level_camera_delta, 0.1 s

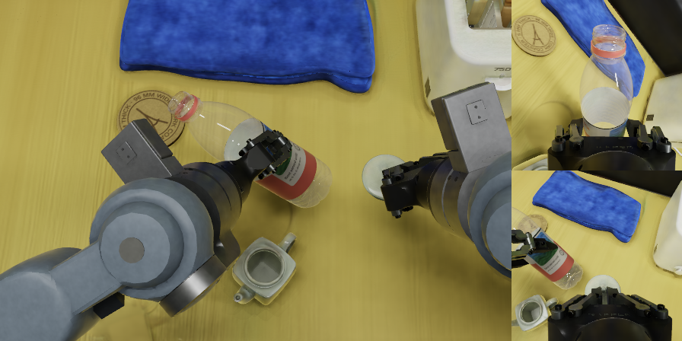R 144 744 321, -18 86 47, 94 0 35, 8. L 12 785 357, 32 75 57, 69 -60 40, 60. Camera 932, 0 92 40, 100 0 0

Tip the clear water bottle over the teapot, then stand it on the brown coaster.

R474515486500494500492 L483499513505504509490
